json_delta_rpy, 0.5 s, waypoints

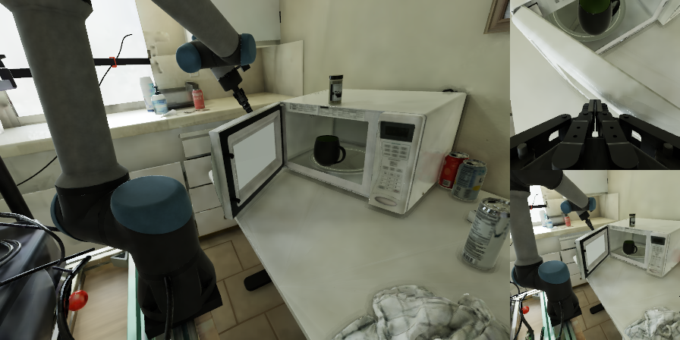R 371 423 297, 42 -15 -90, -32 -95 0, 1. Camera 28 -392 469, 35 84 -42, 90 -42 -9

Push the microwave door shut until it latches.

{"arm": {"position": {"x": 12.2, "y": -33.2, "z": 0.0}, "rotation": {"roll": 1.2, "pitch": 3.0, "yaw": 6.3}, "grip": 0.00}}
